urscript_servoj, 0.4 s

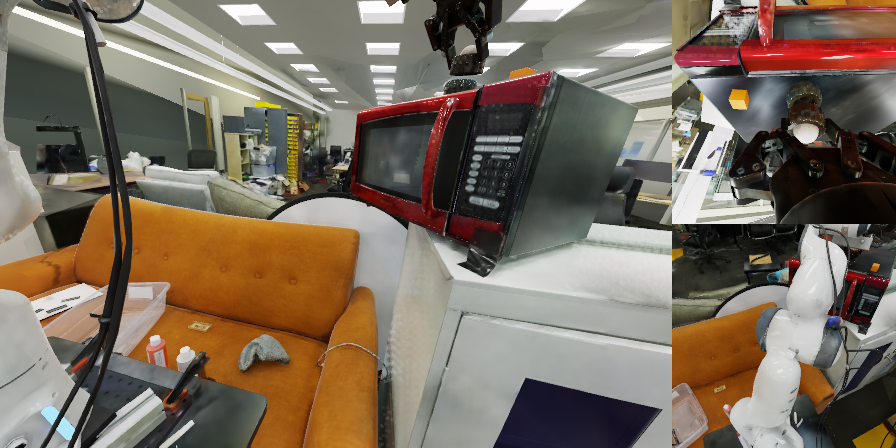R joints -57 19 9 -57 -5 110 1, 474 -590 983, 34 -45 -82, 78 62 -1, 62. Camera -120 -463 817, 92 18 -34, 22 -97 7
servoj([-0.9960, 0.3358, 0.1532, -0.9957, -0.0808, 1.9270, 0.0219])
rq_move(73)

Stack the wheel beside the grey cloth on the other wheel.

servoj([-1.0101, 0.2838, 0.1574, -1.1106, -0.0576, 1.9866, 0.0195])
rq_move(190)
